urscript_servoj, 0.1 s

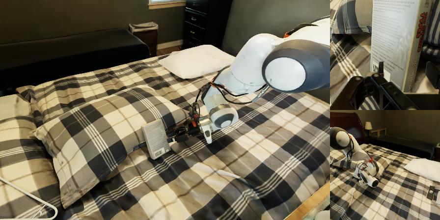R joints 15 58 -11 -107 112 107 51, 588 245 83, 28 90 -33, 76 -42 -50, 65. Camera 151 488 729, 66 -33 -67, -45 -89 0
servoj([0.2691, 1.0166, -0.1993, -1.8588, 1.9496, 1.8748, 0.8841])
rq_move(67)

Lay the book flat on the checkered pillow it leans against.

servoj([0.3128, 1.0755, -0.1693, -1.7593, 1.9864, 1.9448, 0.9273])
rq_move(68)
